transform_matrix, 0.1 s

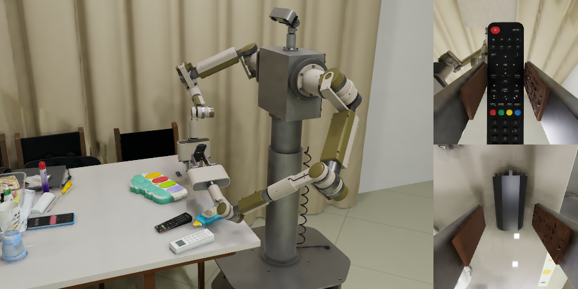R 394 -138 31, 0 -1 -100, -100 0 0, 52. L 442 79 203, 0 -95 31, 100 0 -1, 40. Camera 944 1679 871, -32 -88 -34, -94 34 0
right matrix: -0.001 -1.000 0.005 0.394 -1.000 0.001 -0.005 -0.138 0.005 -0.005 -1.000 0.031; gripper: 0.052
left matrix: -0.009 1.000 0.002 0.442 -0.311 -0.001 -0.950 0.079 -0.950 -0.009 0.311 0.203; gripper: 0.040

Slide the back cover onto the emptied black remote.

right matrix: 0.002 -1.000 0.003 0.392 -1.000 -0.002 -0.002 -0.140 0.002 -0.003 -1.000 0.017
left matrix: -0.015 1.000 0.004 0.440 -0.307 0.000 -0.952 0.079 -0.951 -0.015 0.307 0.200; gripper: 0.000
